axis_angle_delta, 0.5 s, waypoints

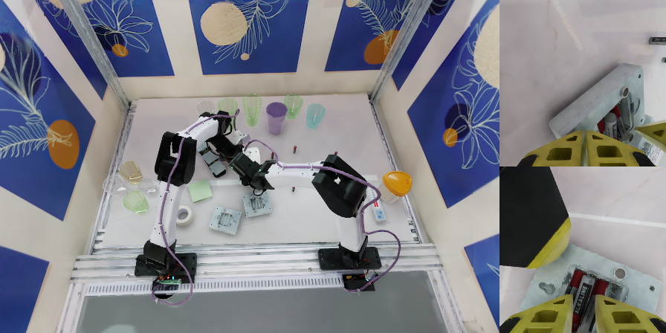R 324 11 52, 61 8 -79, 13 -99 0, 14. L 367 40 39, -29 -60 -75, -42 -62 66, 0. Camera -203 24 971, 52 -1 -86, -3 -100 -1

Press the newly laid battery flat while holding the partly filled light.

right position: 0.1 0.0 0.0; rotation: -0.37 0.76 0.53 0.5; gripper: 0.3
left position: -0.2 0.4 -0.7; rotation: 0.97 0.24 0.00 1.6
